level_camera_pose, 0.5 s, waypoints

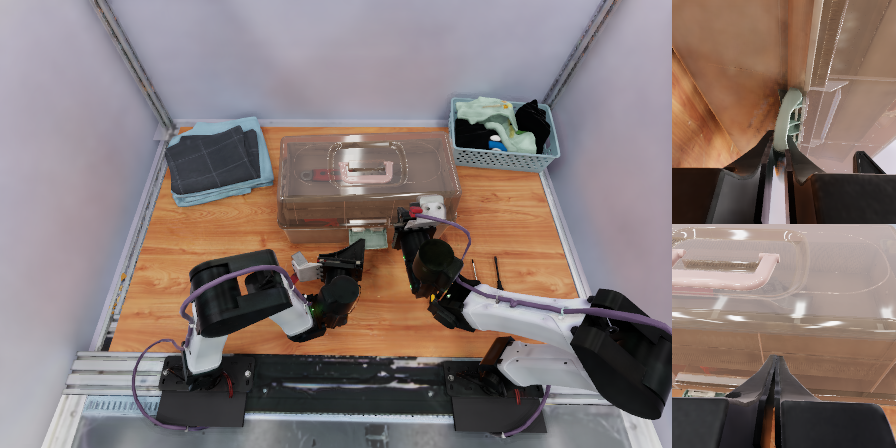R 131 667 419, -12 2 99, 99 1 12, 0. L 41 763 390, 12 14 98, 1 -99 14, 9. Camera 854, -1 86 50, 100 2 0
R533667355488502599599501512000 L510691347512514598501401514009

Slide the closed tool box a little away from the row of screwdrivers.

R534668353487502599599498513000 L510691347512514598501401514000
